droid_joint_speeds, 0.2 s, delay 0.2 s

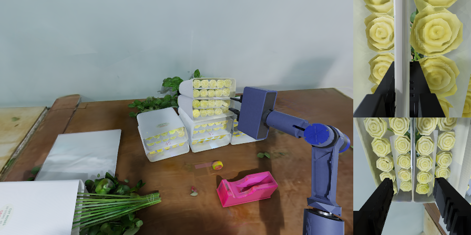R joints -31 99 98 -109 23 67 70, 815 -213 293, 86 36 -37, -41 4 -91, 34. L joints 23 38 -43 -49 31 -96 30, 491 494 123, 0 -99 -12, -4 12 -99, 7. Base. Camera 325 -1 674, 74 -1 -67, 0 -100 1

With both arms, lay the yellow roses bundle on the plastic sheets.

[0.04, 0.00, 0.00, 0.14, -0.01, -0.08, 0.00, 0.58, -0.04, 0.11, 0.06, 0.22, 0.02, -0.11, 0.13, 1.00, 0.000, 0.000, 0.00]
